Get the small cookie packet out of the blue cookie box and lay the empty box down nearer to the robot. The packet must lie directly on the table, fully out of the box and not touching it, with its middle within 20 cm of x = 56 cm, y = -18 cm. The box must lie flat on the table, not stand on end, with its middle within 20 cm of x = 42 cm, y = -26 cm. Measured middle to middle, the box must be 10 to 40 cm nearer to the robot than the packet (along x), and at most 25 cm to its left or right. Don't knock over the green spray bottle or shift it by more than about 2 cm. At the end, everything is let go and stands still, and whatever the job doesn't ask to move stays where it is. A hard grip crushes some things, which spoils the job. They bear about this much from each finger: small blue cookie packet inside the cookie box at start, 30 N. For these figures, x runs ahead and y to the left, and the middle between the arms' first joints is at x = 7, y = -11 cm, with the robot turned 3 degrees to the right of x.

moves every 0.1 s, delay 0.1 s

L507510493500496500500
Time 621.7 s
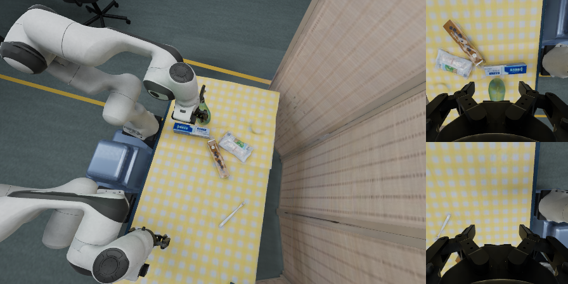C573 R442700216497600502403497525085e329614246 L475699339499600501403499525085e361614367

L514520486500492500500
L523536476500487500500
L529551468500483501500
L534563462499480503500
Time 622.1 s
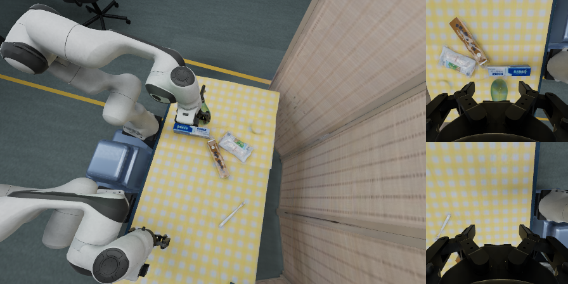C573 R442700216497600502403497525085e329614246 L479702336503600501402502517085e365612365

L537569459498478504500
L539571458498477504500
L542568458498477504500
L544566458498477504500
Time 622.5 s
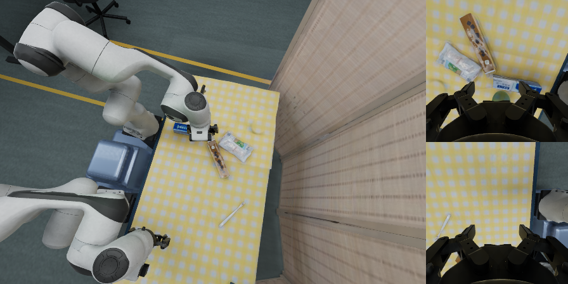C573 R442700216497600502403497525085e329614246 L488720325503600501400503496085e385607358

L545564458498477503500
L542558463498479503500
L538553468499481502500
L531541478500486502500
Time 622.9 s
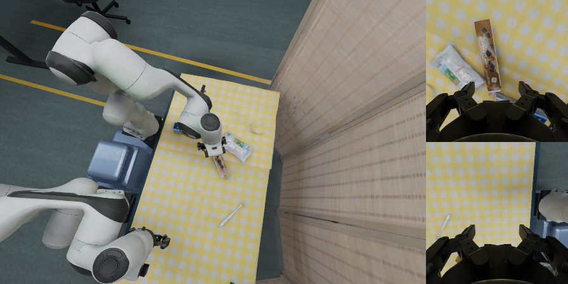C573 R442700216497600502403497525085e329614246 L499737312501600499403501474085e408607351

L525531484501490501500
L517519491501494501500
L510511496501497500500
L506506498
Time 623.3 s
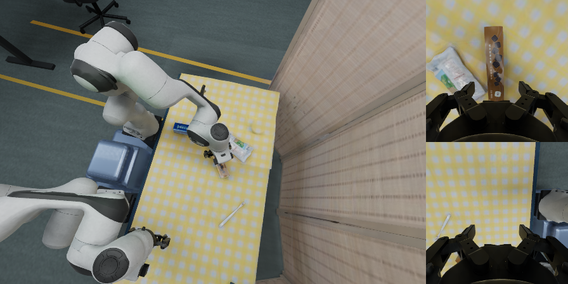C573 R442700216497600502403497525085e329614246 L505745307500600499407499464085e421611348

L504504500
L503504500
L503504500
L503505500
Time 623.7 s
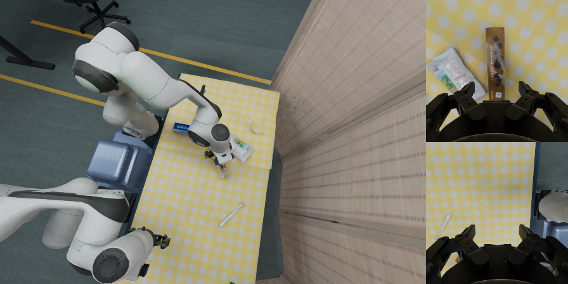C573 R442700216497600502403497525085e329614246 L506745307500600499407500464085e422611347

L502505500
L502504500
L502503500
L502501501
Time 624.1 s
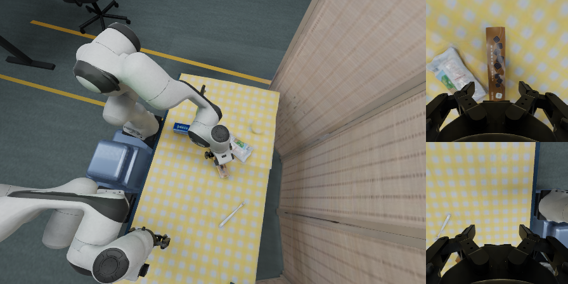C573 R442700216497600502403497525085e329614246 L506746307500600500407500464085e423612347

hold
hold
hold
hold
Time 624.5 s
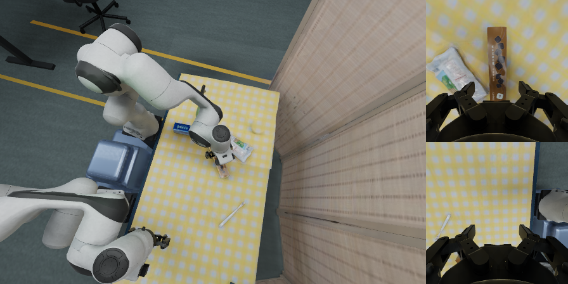C573 R442700216497600502403497525085e329614246 L507747307500600500407500464085e424612347

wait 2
L501508494
L504518487500499500500
L506532483
L507541481
L506541483500498501500
L505539487
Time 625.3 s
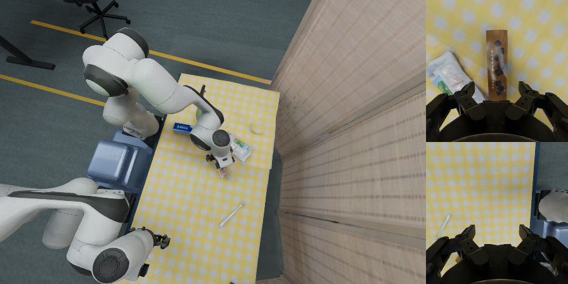C573 R442700216497600502403497525085e329614246 L508754304501600500407501463085e429615345

L504533491
L504526495
L504521498
L504516500
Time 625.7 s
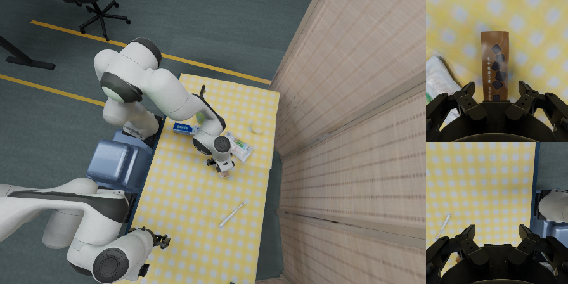C573 R442700216497600502403497525085e329614246 L508764301499600499408499462085e437620343

L503512500
L503511500
L503511500
L503511500
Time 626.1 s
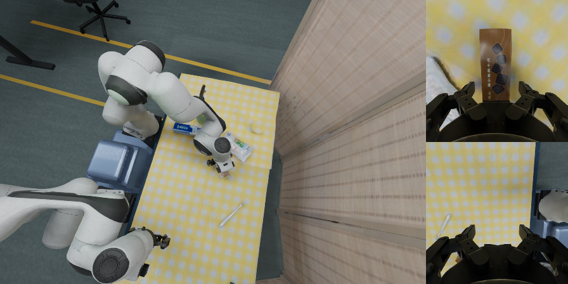C573 R442700216497600502403497525085e329614246 L508767301499600499408499462085e440622342

L503512500
L502510500
L502507500
L503504500
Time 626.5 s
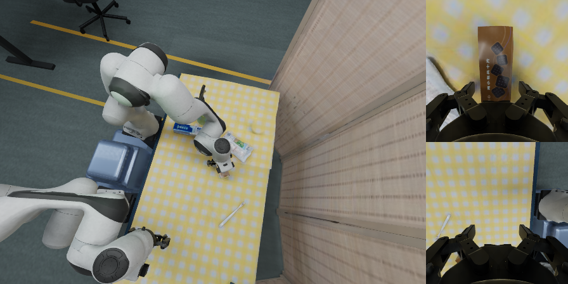C573 R442700216497600502403497525085e329614246 L508770301499600499408499462085e442623342

L503502500
L503501500
L502501500
L501502499
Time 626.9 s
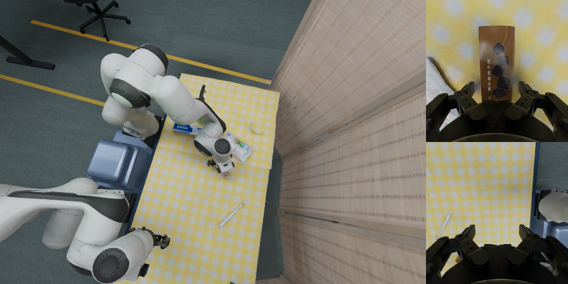C573 R442700216497600502403497525085e329614246 L509770301500600500408500462085e442623341

hold
hold
hold
hold
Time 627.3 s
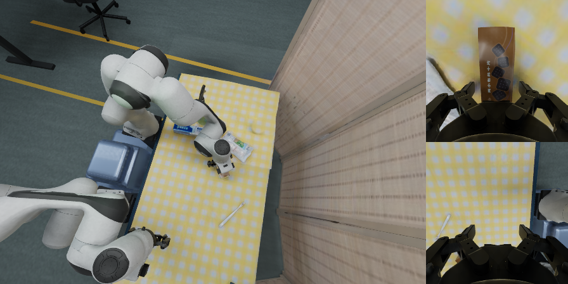C573 R442700216497600502403497525085e329614246 L509771301500600500408500462085e442623340

hold
hold
L500499500500500500460
L500499500500500500460
L500499500500500500460
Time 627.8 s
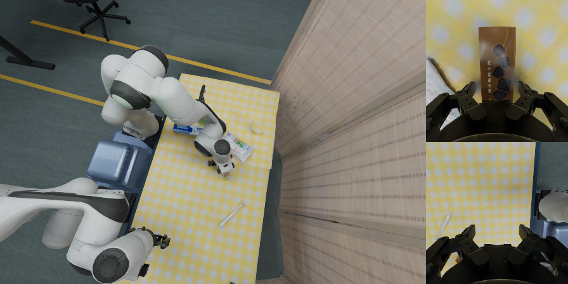C573 R442700216497600502403497525085e329614246 L509771301500600500408500462075e442624340

L499499501500500500460
L499499501500500500460
L499500501500500500460
L499500501500500500460
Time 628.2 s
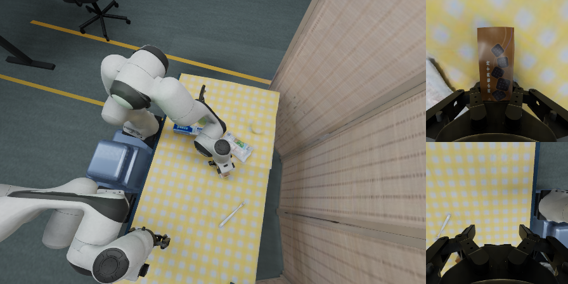C573 R442700216497600502403497525085e329614246 L509771301500600500408500462048e442624340

L499500501500500500460
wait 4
L499483501
L499467501
L497449498500504500490
L494434496500507501490
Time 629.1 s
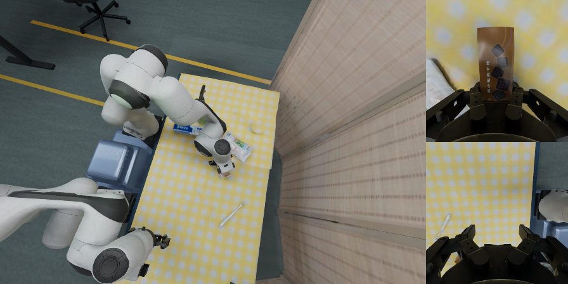C573 R442700216497600502403497525085e329614246 L510769301501600500408501462048e440622340

L489438489499516501490
L484448484499524502490
L478467479498532502490
L474482476498537503490
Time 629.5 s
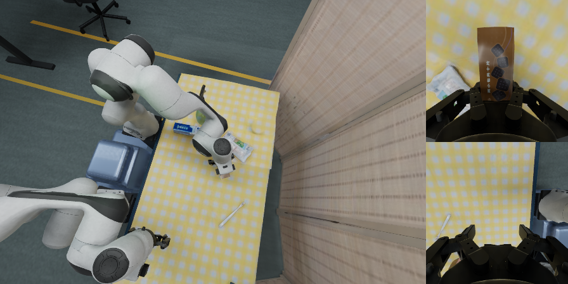C573 R442700216497600502403497525085e329614246 L510753297503600502403503477048e432616343

L473492476499539504490
L473494476499540504490
L475493478499541503490
L477493478499542503490
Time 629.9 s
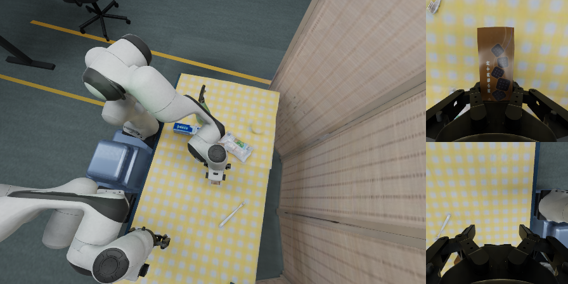C573 R442700216497600502403497525085e329614246 L504751289502600501401502516048e429615342

L477492480500542503490
L478492480500542502490
L480492481500541503490
L481491482499541503490
